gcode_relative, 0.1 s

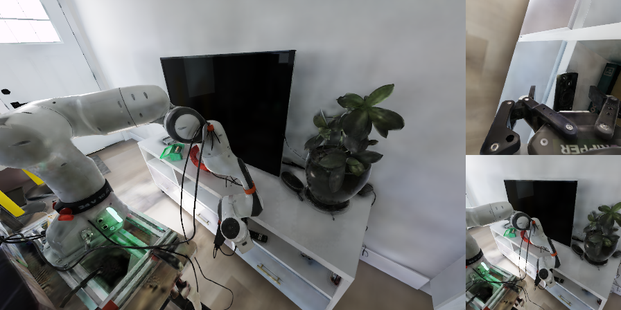R 360 -337 -199, 50 11 -86, 85 14 51, 87. Camera -97 -588 633, 72 44 -54, 48 -88 -8

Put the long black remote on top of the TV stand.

G91 G1 X0.0 Y0.0 Z0.0 A0.2 B0.0 C0.0 S87.4
